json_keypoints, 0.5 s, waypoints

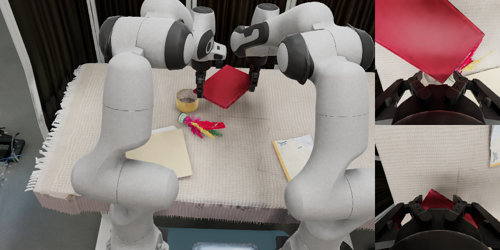R 661 -104 105, 0 4 -100, -100 3 0, 85. L 603 93 110, -4 -1 -100, -100 1 4, 85. Camera -516 67 1098, 68 5 -73, 7 -100 0
{"right": {"points": [660.6, -109.1, 225.1, 713.1, -105.6, 105.1, 608.2, -102.1, 105.2]}, "left": {"points": [607.6, 94.1, 229.9, 550.2, 93.8, 112.1, 655.1, 92.8, 107.9]}}

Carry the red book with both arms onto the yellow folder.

{"right": {"points": [611.4, -42.5, 230.5, 663.1, -35.2, 110.4, 558.2, -38.7, 110.9]}, "left": {"points": [561.6, 148.8, 239.8, 508.2, 141.4, 120.4, 613.2, 144.6, 119.4]}}
